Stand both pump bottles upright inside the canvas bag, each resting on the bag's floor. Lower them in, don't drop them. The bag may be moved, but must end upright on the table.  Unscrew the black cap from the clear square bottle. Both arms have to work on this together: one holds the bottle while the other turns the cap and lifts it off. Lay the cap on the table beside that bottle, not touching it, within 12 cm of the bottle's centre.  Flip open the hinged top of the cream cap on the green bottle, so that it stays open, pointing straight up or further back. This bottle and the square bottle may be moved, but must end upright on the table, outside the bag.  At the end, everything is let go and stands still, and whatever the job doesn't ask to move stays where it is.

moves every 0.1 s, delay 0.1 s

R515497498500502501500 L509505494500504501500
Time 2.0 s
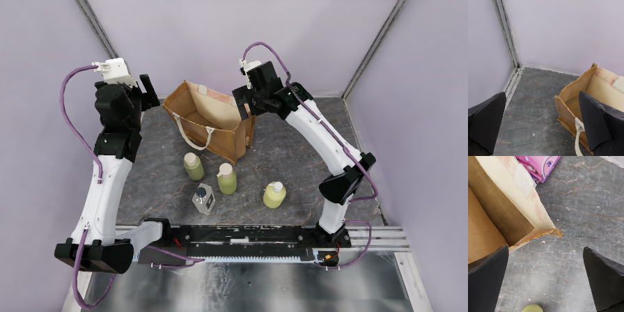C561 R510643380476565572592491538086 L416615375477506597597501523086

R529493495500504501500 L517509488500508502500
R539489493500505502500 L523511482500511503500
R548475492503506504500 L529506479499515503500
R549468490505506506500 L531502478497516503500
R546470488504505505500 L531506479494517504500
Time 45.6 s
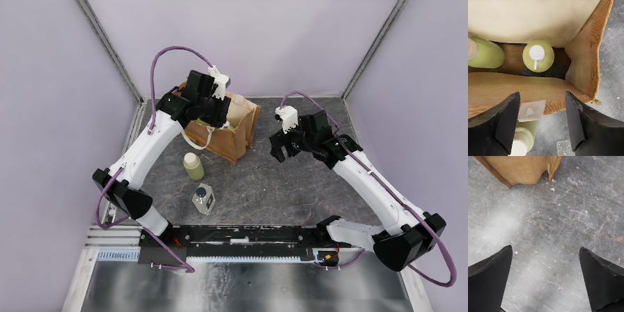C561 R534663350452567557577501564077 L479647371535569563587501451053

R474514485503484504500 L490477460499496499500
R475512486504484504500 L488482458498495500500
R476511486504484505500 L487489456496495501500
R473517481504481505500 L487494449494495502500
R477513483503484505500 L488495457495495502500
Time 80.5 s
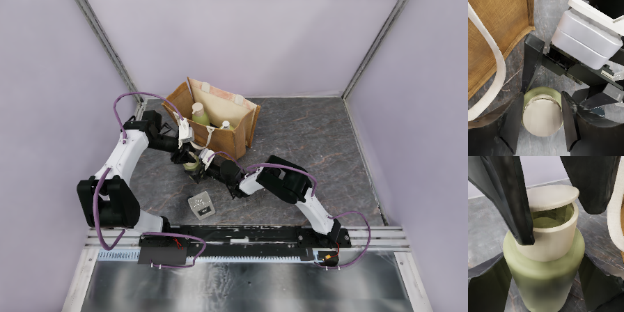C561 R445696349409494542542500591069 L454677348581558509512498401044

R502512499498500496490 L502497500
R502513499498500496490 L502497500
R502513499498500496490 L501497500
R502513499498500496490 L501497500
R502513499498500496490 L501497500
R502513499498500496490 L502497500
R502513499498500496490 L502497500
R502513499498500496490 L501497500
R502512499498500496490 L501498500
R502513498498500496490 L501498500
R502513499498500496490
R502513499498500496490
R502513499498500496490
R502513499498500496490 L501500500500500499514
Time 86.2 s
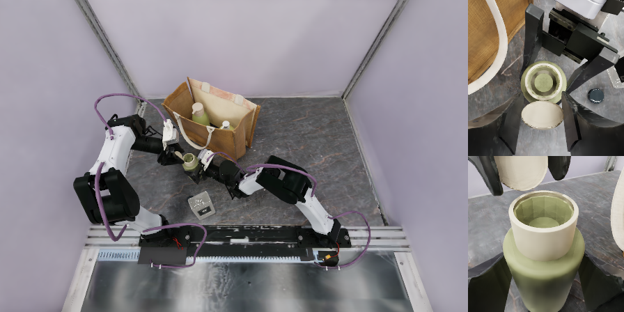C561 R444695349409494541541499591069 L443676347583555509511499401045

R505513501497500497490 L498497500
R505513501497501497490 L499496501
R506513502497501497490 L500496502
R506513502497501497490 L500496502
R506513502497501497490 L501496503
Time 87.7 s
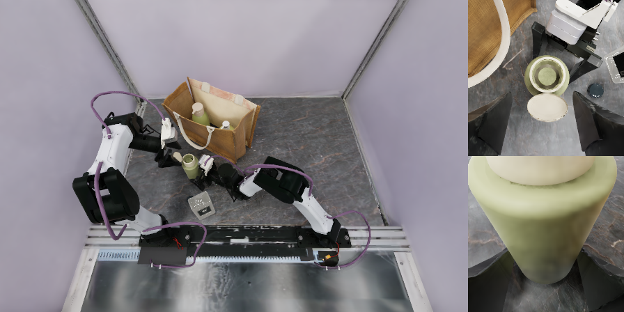C561 R447710346409512540541502591072 L441675347581557510513499401072

R496463503507500511506 L503489499500500500500
R499472501505500508506 L502476501501499501500
R503476500503500505510 L501464501501497501500
R506476498502501503506 L500454501500495502500
R518478493498502496500 L500453498498494501500
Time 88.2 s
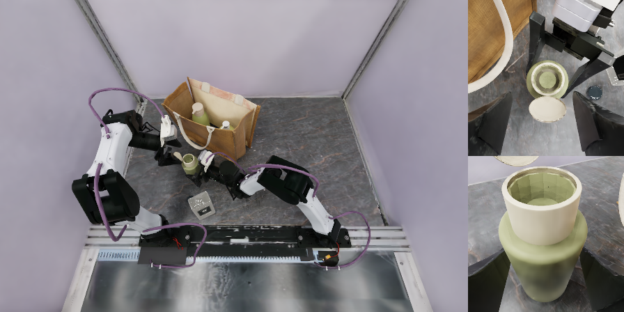C561 R446698347409501541541501591080 L442670347581557511513501401072

R527487489495503489500 L501458496497493501500
R531497487492504484500 L500465495496494500500
R523507491493504486500 L500477495495495500500
R521519493493504485500 L500486496496497500500
R520531494492504483500 L500493497496498500500
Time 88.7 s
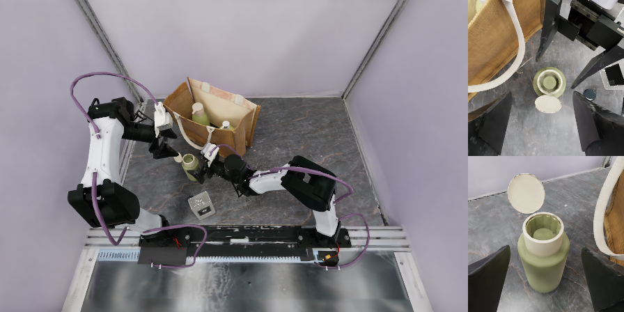C561 R452682345409503542542501591082 L442656347580557516519502402072

R521533494492504483500 L499496498497498500500
R519523494493503485500 L499496500
R517517494495503488500 L499496501
R515518494495503489500 L499496501
R515520494495503489500 L499498501
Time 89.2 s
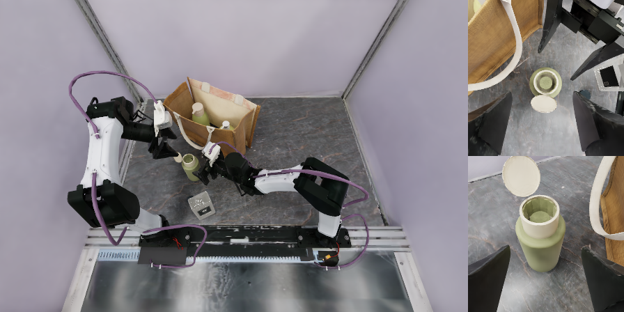C561 R457683343412516544545501589082 L442655347580557516521499402072

R514522494495502489500
R513522493495502489500
R510521494496501491500
R508521495497501493500 L499502501
R506521496498501494500
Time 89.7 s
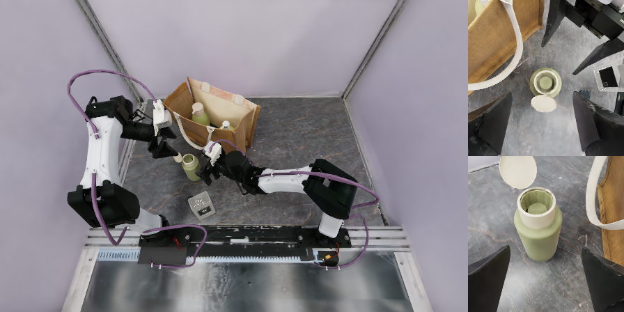C561 R460683342414523545546501589082 L442655347580557517521499402072

R505520496498501495500
R505519496498501495500
R505519496498501495500 L499502501
R504517496498501495500
R502512497499500497500
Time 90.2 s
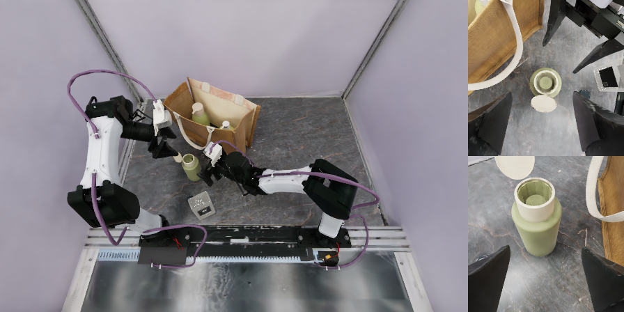C561 R462686342415526546547501588082 L442655347580557517521499402072

R500507498
R499505499
R499504500
R499503500
R499503500
R499503501
R499503501
R499503500
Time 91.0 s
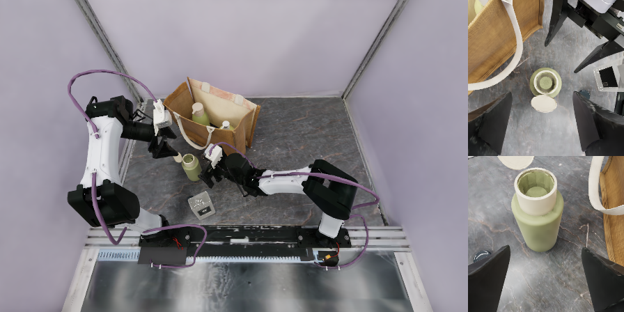C561 R462688341415528546547500588082 L442655347580557516521498402072

hold
hold
R499498500
R499498500
R499498500
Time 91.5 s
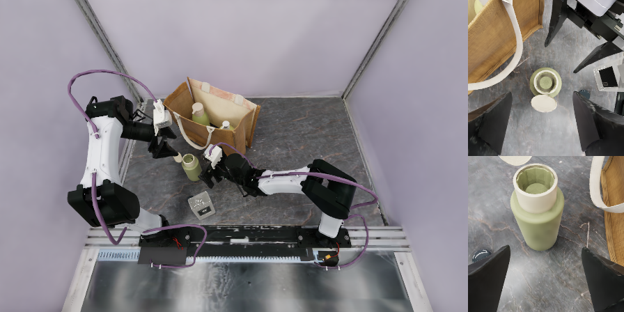C561 R462689341416528545547500588082 L442655347580557516521498402072

R499498500
hold
hold
hold
hold
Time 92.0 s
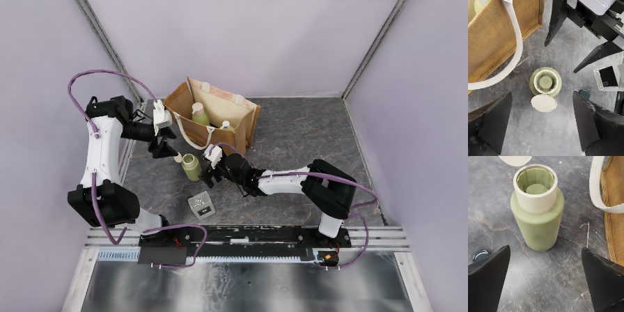C561 R462688341415528545547500588082 L442655347580558516521498402072

hold
hold
hold
hold
hold
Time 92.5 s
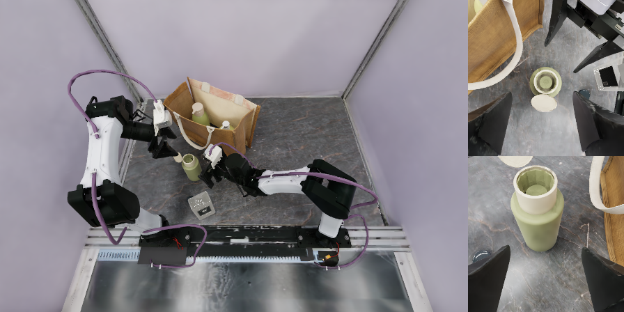C561 R462688341415528546547500588082 L442655347580558516521498402072

done
